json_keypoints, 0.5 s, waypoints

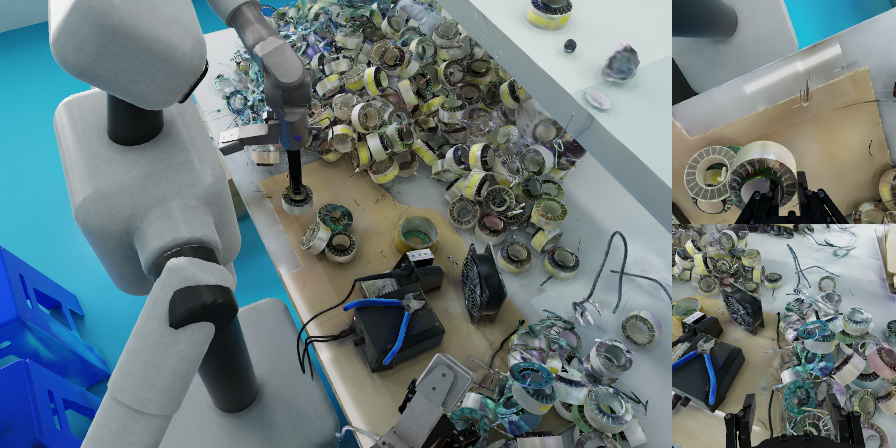R 263 -443 257, 76 30 -58, 37 -93 0, 70. L 264 138 97, 0 0 -100, 35 94 0, 17. Camera 18 -611 1018, 25 54 -80, 91 -41 0
{"right": {"points": [172.9, -479.2, 327.1, 246.7, -401.0, 257.4, 280.2, -484.7, 257.3]}, "left": {"points": [263.7, 138.0, 217.3, 270.2, 155.3, 97.3, 257.3, 120.6, 97.3]}}

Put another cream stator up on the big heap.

{"left": {"points": [304.4, 194.9, 345.1, 312.4, 204.9, 225.3, 310.2, 185.1, 225.2]}}
